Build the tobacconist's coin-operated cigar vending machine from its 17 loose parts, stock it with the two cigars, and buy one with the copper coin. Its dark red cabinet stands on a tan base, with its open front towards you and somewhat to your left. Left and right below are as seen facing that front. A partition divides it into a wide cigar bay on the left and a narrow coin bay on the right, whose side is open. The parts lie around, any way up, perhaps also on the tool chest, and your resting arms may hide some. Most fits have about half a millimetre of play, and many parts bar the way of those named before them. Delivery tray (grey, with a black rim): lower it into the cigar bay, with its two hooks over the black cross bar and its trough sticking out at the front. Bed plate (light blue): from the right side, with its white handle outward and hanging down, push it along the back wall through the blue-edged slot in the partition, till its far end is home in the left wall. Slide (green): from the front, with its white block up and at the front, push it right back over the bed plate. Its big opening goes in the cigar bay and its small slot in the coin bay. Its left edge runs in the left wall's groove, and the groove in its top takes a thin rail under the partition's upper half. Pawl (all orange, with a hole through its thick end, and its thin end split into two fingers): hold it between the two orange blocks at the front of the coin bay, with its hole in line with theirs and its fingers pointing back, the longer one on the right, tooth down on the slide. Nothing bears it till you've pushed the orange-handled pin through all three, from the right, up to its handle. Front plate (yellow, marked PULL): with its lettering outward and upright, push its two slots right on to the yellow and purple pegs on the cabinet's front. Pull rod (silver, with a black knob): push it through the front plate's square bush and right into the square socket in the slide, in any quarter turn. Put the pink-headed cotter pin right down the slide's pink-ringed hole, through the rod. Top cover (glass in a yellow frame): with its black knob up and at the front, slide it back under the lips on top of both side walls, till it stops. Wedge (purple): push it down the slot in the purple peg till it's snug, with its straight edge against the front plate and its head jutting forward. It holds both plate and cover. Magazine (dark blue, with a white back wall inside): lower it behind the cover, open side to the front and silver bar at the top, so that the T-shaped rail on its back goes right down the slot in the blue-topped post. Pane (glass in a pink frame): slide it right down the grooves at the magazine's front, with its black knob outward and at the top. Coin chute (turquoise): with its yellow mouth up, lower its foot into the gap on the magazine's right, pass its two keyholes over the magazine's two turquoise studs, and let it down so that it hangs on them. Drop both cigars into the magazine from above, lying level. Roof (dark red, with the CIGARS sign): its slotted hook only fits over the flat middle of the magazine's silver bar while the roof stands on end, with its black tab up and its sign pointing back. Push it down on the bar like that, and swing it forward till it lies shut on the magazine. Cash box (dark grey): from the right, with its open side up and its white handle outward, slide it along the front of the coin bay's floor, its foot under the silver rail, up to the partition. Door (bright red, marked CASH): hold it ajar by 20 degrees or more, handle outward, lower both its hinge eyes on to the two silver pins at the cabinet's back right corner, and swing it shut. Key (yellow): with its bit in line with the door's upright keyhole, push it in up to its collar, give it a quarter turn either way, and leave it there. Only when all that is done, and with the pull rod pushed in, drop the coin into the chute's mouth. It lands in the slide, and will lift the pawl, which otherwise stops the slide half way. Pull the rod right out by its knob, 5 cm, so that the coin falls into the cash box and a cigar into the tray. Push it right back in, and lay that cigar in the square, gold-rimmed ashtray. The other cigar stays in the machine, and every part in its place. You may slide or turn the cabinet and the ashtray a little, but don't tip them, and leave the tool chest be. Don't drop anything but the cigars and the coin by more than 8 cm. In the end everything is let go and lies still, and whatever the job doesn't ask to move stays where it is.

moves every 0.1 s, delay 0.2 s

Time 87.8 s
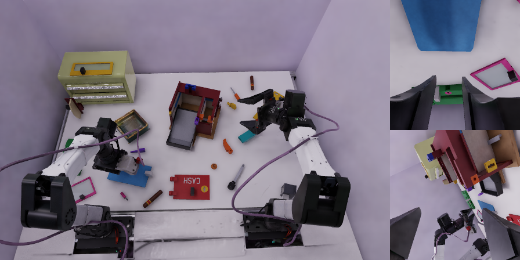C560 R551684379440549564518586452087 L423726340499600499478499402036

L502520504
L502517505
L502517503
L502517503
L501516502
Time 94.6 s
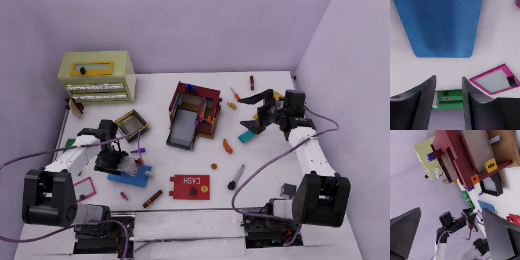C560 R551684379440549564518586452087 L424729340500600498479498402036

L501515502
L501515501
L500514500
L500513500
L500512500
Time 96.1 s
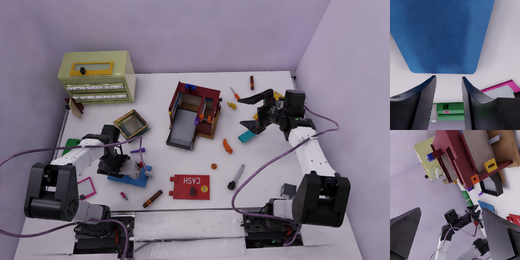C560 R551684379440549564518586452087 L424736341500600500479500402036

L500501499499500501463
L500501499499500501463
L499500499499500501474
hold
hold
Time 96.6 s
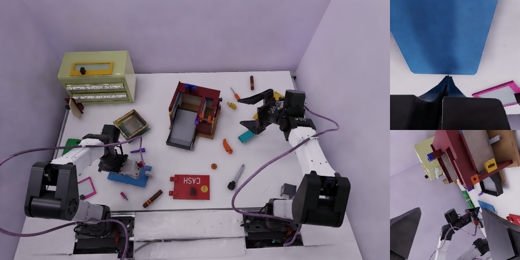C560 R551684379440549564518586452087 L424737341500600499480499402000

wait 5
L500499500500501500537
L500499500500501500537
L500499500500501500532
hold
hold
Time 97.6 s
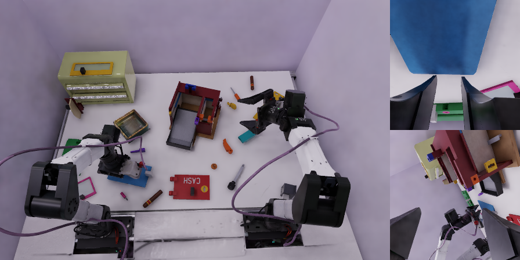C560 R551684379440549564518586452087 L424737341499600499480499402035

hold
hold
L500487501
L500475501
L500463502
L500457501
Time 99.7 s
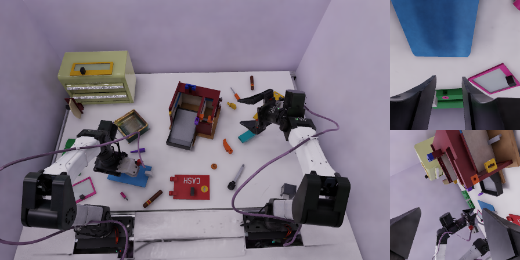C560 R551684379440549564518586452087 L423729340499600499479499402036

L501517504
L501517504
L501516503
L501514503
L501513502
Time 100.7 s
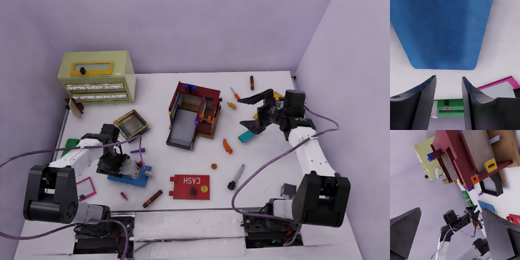C560 R551684379440549564518586452087 L424734341499600500479500402036

L500507499
L500506499
L500504500
hold
hold
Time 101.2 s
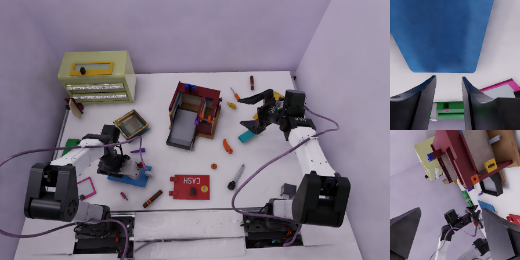C560 R551684379440549564518586452087 L424736341499600499479499402036

hold
hold
L500500499500500500463
L500500499500500500463
L500500499500500500475
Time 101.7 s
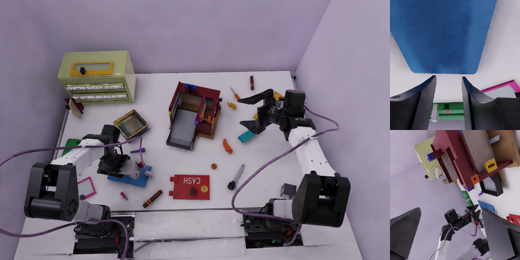C560 R551684379440549564518586452087 L424736341499600500479500402031

hold
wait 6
L500499500500500500537
L500499500500500500537
L500499500500500500532
hold
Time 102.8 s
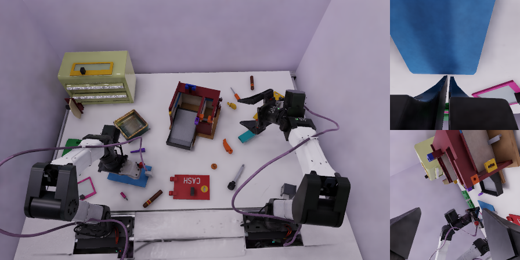C560 R551684379440549564518586452087 L424737341499600500479499402034

hold
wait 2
L500487500
L500475500
L500463500500499500500
L500456502
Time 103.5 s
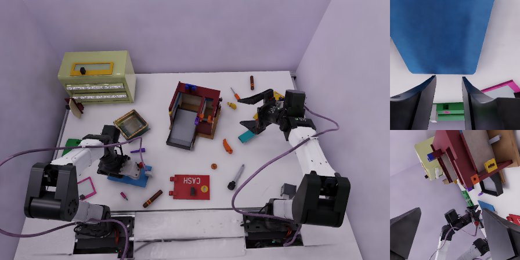C560 R551684379440549564518586452087 L424736341499600499479499402036

L500468498
L499483494497499500500
L499495492496499500500
L500498495497499500500
L501498498
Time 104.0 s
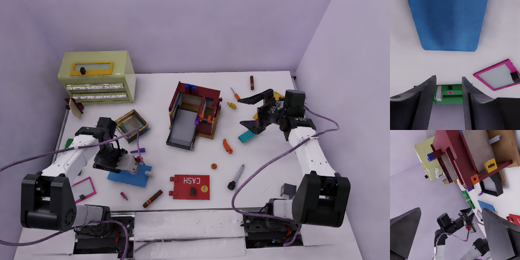C560 R551684379440549564518586452087 L424725341499600501479500402036

L501498500
L500498501
L500498502
L500498502
hold
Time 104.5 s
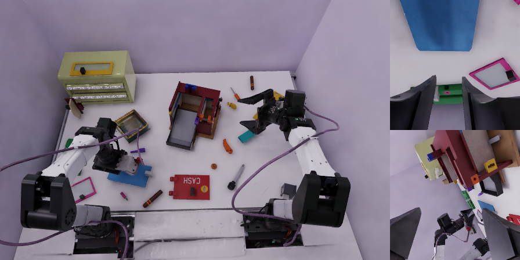C560 R551684379440549564518586452087 L424724341499600499479499402036

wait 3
L501509500
L502516500
L502523500
L501526499
L501523500
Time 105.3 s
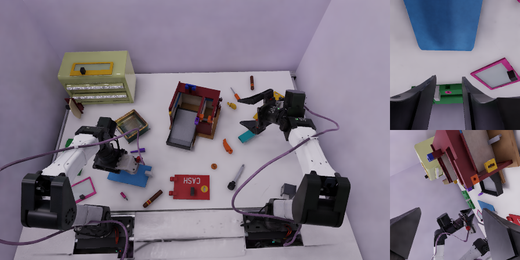C560 R551684379440549564518586452087 L424726341499600499479499402036

L501519502
L501516503
L501516502
L501516501
L501515500
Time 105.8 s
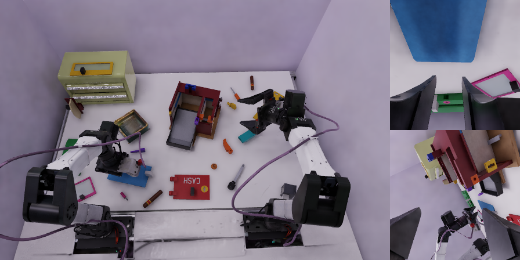C560 R551684379440549564518586452087 L424731341499600499479499402036

L501514499
L501513499
L500511499
L500509499
L500507499
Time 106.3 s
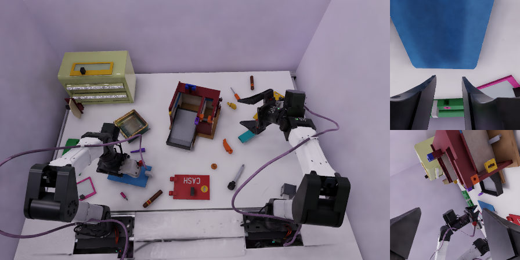C560 R551684379440549564518586452087 L424734341499600499480499402036

L500506498
L500506497
L500505497
L500504498
hold
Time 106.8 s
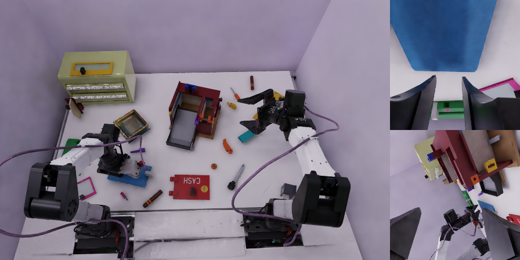C560 R551684379440549564518586452087 L424736341499600499480499402036

hold
hold
hold
L500500500500501500463
L500500500500501500463
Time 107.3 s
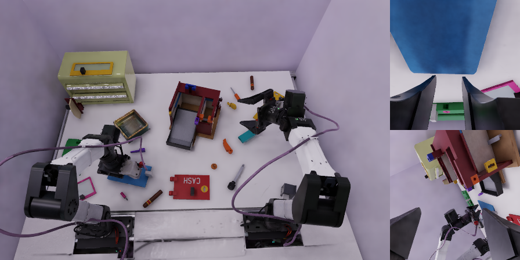C560 R551684379440549564518586452087 L424736341499600500480500402036

L500500500500500500475
hold
L500499500
L500499500
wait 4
L500499500500500500537
L500499500500500500537
L500500500500500500532
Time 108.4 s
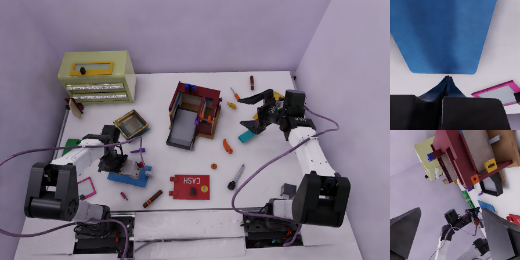C560 R551684379440549564518586452087 L424736341499600500480500402002

hold
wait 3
L500487500
L500475499
L500463500
L501455502
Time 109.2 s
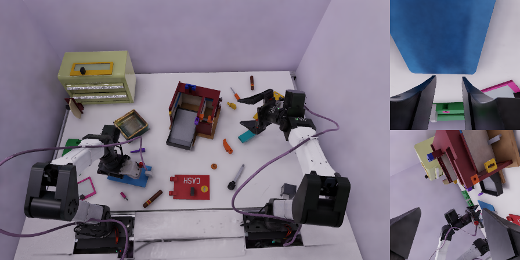C560 R551684379440549564518586452087 L424736341499600499480499402036

L500466499
L500481495
L500493493497501500500
L500496495
L501496499
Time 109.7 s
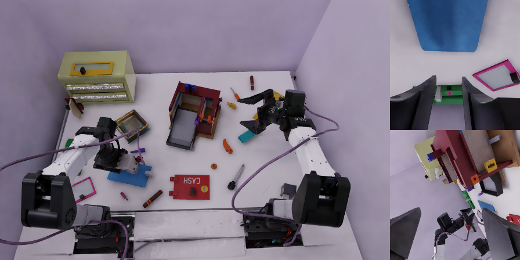C560 R551684379440549564518586452087 L424725341499600500480500402036

L501496501
L501496502
L501497502
L501497502
L501498501
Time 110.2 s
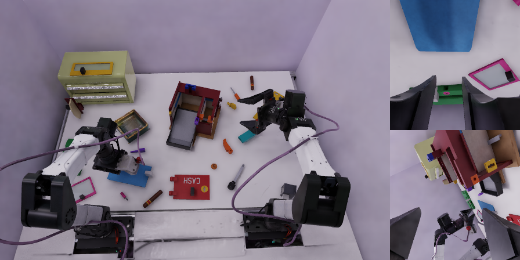C560 R551684379440549564518586452087 L424725341499600499480499402036

L500499501
L500500501
hold
hold
L500508501
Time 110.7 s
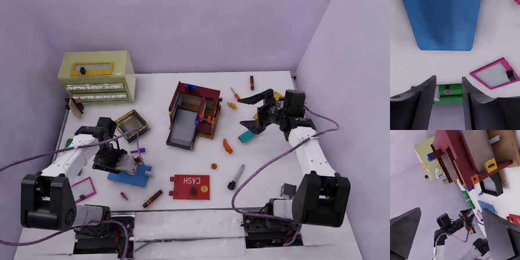C560 R551684379440549564518586452087 L424724341499600499479499402036

L500515501
L501522501
L500527499
L500525499
L500522500
L500519501
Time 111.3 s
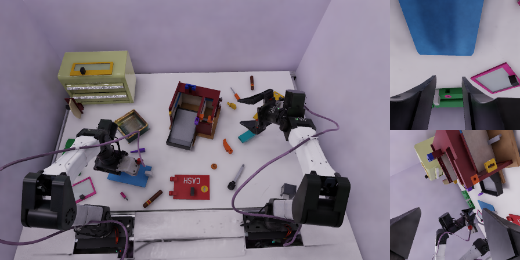C560 R551684379440549564518586452087 L424728341500600500479500402036

L500519500
L500519499
L500518498
L500517498
L500516498
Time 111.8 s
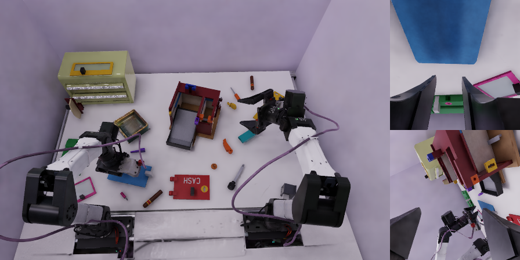C560 R551684379440549564518586452087 L424732342500600501479501402036

L500514497
L500512497
L500510496
L499510496
L499510495
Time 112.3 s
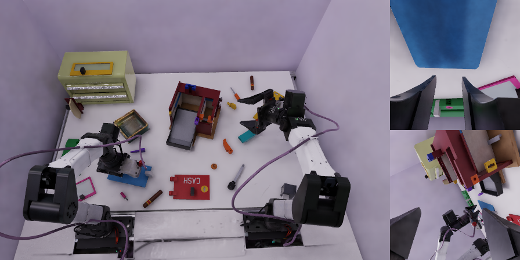C560 R551684379440549564518586452087 L424734342500600502478502402036

L499510495
L499508495
L500505498
hold
hold
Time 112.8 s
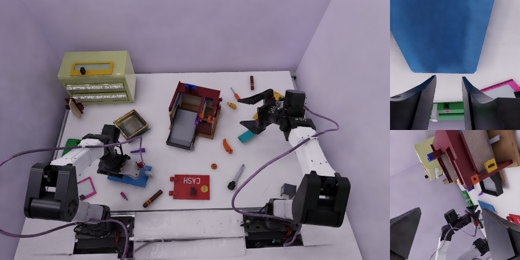C560 R551684379440549564518586452087 L424736341500600499478499402036

hold
hold
L500500499499499500463
L499500499499499500463
L499500499499499500475
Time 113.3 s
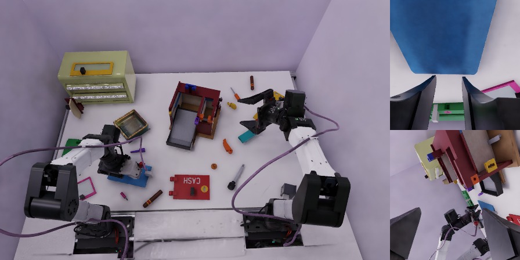C560 R551684379440549564518586452087 L424736341500600500478500402025

hold
hold
hold
hold
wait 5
L501499501
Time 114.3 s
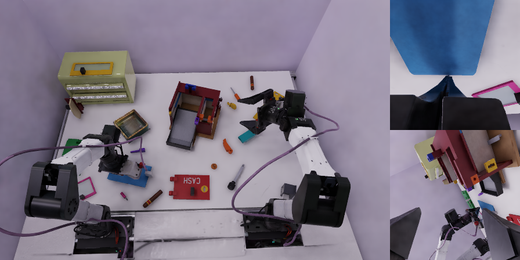C560 R551684379440549564518586452087 L424737341500600499478499402000

L501499502
L501499502
L500499502
hold
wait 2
L500500500500500500537
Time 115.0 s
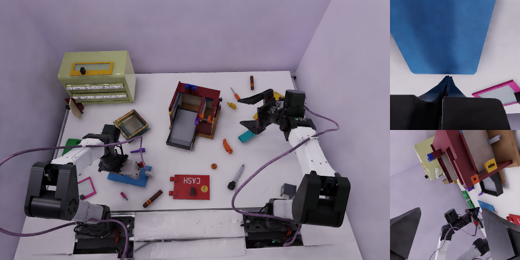C560 R551684379440549564518586452087 L424736341500600499479499402000

L500500500500500500537
L500500500501500500532
hold
hold
hold
hold
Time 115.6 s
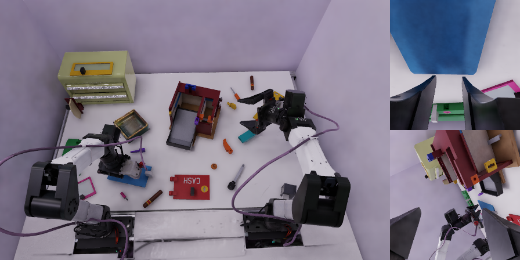C560 R551684379440549564518586452087 L424736341500600499479499402036

L500488500
L499475500
L499463500
L499456500
L499469496
L499484491496500501500
L499496489495500501500
L499499492496500500500
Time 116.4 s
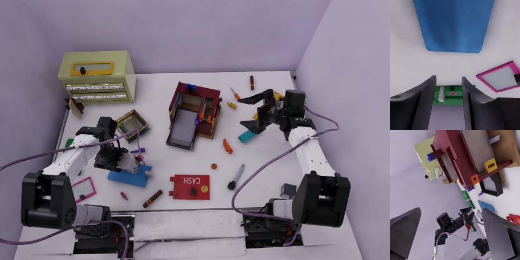C560 R551684379440549564518586452087 L424724343500600502479502402036

L499498496
L499498498
hold
hold
hold
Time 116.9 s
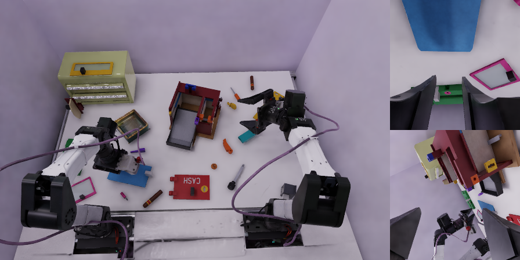C560 R551684379440549564518586452087 L424724341499600499479499402036

hold
hold
L515499499499499494500
L530498496498498488500
L534498496498498487500
L542498495497498484500
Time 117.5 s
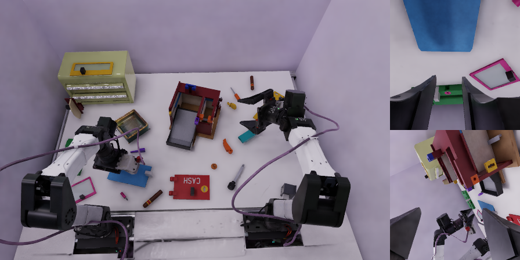C560 R551684379440549564518586452087 L425724341502600499479499402036

L546496494496498482500
L547495495496498482500
L549495496496499482500
L546496495496499483500
L540497496496499486500
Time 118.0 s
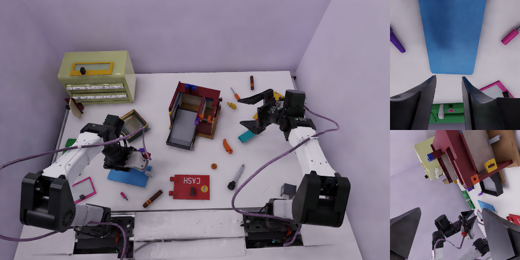C560 R551684379440549564518586452087 L441722340521598497480501402036

L535497501498499487500
L530497506501500489500
L527498509502500490500
L521499509503500492500
L516502505502500495500
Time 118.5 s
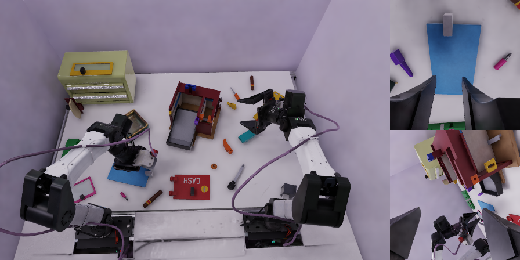C560 R551684379440549564518586452087 L450720338533594493479500402036

L512505502500500497500
L510508499
L509510496498501498500
L508512495
L507513492497501499500
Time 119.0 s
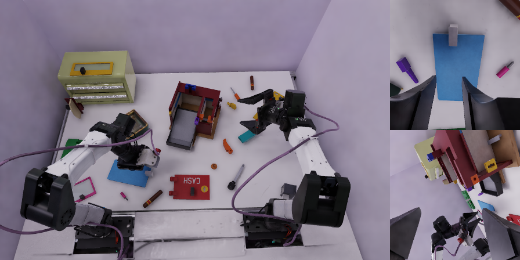C560 R551684379440549564518586452087 L454720340536593494479501402036

L506512493497500499500
L505509495
L505508497
L504508497
L504508497
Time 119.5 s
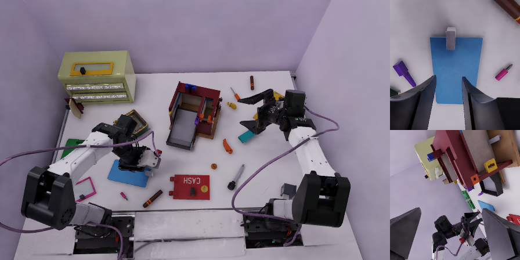C560 R551684379440549564518586452087 L455722338536593492479500402036

L504507497
L504506497
L504503499
L502501500
hold
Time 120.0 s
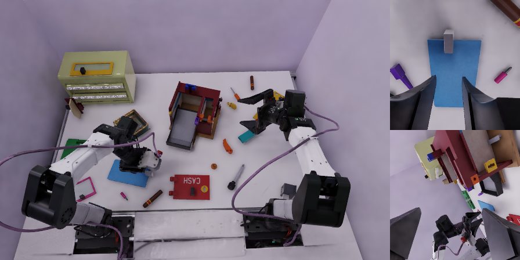C560 R551684379440549564518586452087 L455724338536593491479499402036

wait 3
L502507499
L505515499
L507521498
L508520500
L508514504
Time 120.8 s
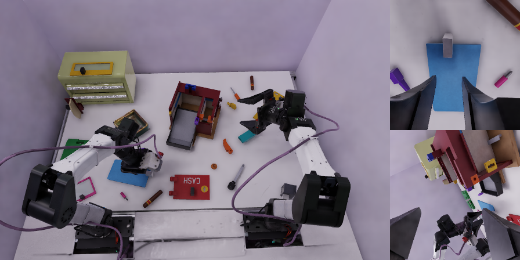C560 R551684379440549564518586452087 L456726337537593490479498402036

L507511506503499500500
L506509506
L505509504
L504509503
L503508503
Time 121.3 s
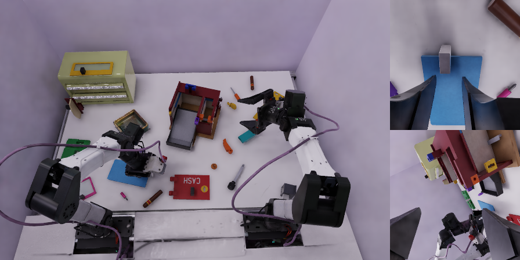C560 R551684379440549564518586452087 L459733336537592490479497402036

L502508503
L502507504
L501504504
L500502503
L500501503
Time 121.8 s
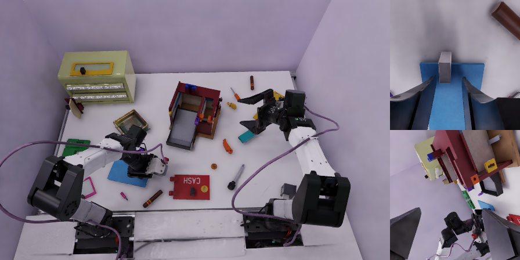C560 R551684379440549564518586452087 L460735336537592490479498402036

L499500502
L499500502
L498500502
L498500502
L498500502
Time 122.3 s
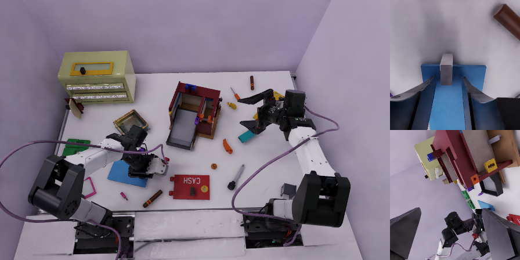C560 R551684379440549564518586452087 L461736337537592491479498402036

L498500501
hold
hold
hold
L500500500500500500463
L500500500500500500463
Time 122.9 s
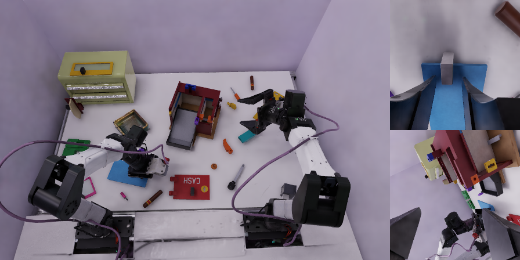C560 R551684379440549564518586452087 L460736337536593491479499402036

L500500500500500499474
L500500500500500499488
L500500500500500499488
L500500500500500499488
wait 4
R491500492496495501460 L500496497499501500490
R482500484491489503460 L499492495498501501490
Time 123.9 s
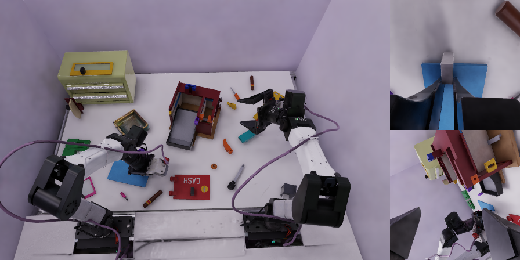C560 R551684379440549564518586452087 L460736337536593491479499402012

R473497478487483504461 L498487494497500501490
R466492475486478505488 L498481494
R462489473486476506493 L504473503502498498490
R461488470485475506500 L511465515507496495490
R461488468484475506500 L520461524513494492490
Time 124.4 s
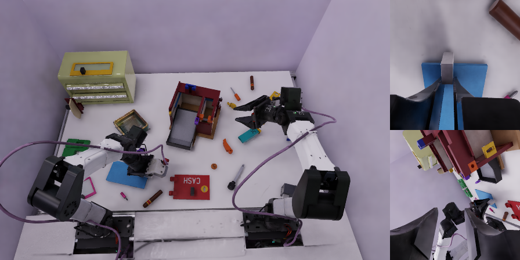C560 R544683375430553549524581446038 L459734335535593489479496402012

R462488467484474506500 L525461526515492489490
R463488464482474507500 L532461524517492487490
R464488461481474508500 L536460527519492485490
R465488462481476508500 L539460527520492484490
R467487465483477507500 L538462527520492483490
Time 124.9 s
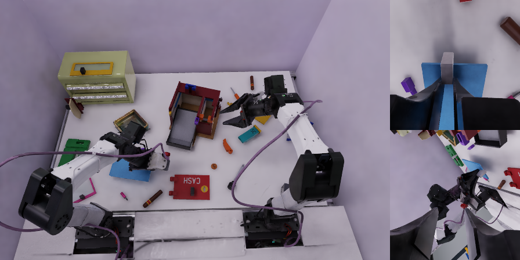C560 R532679368419555521535574442038 L465725340543590504485511402012

R477488473487484506500 L536464526519491484490
R488489481491490505500 L533465527519491484490
R496492486494495504500 L533464528519490484490
R498492490495497504500 L533461530520490484490
R498492493496498503500 L533459529520490483490
